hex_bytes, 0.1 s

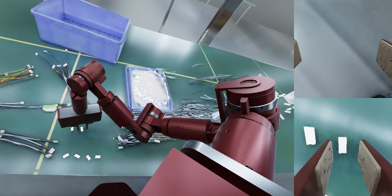R -92 624 262, 0 100 0, 93 0 36, 25. L -506 805 -176, -40 85 34, 66 1 75, 74. Base. Head -52 62. Camera 654, 25 77 59, 95 -31 0

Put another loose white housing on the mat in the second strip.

848895701800800800AE0800800800800800800000800800800800800
